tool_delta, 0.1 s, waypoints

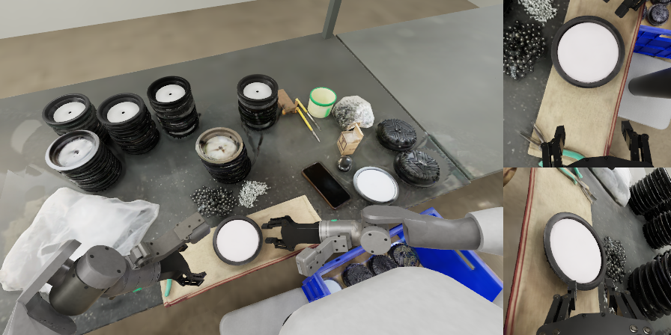R 44 641 207, -89 43 14, -24 -71 66, 36. L -138 596 126, 35 89 29, 64 0 -77, 72. Camera 714, 0 84 54, 100 0 0

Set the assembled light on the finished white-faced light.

R498477496500501460493 L497499496499501501500
